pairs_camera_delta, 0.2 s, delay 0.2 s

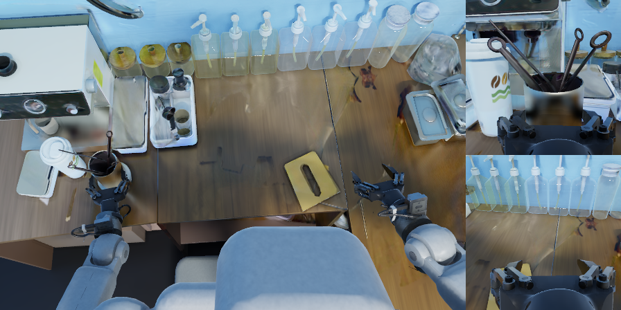R 370 38 1153, -19 -52 83, 97 -22 9, 89. L -392 47 1317, -22 -78 59, 97 -22 7, 87. Camera 1312, -1 -37 -93

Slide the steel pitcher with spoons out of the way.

L: position x=+2 y=-3 z=-10 rotation rx=-0.1 ry=+0.5 rz=-0.2 grip=-12
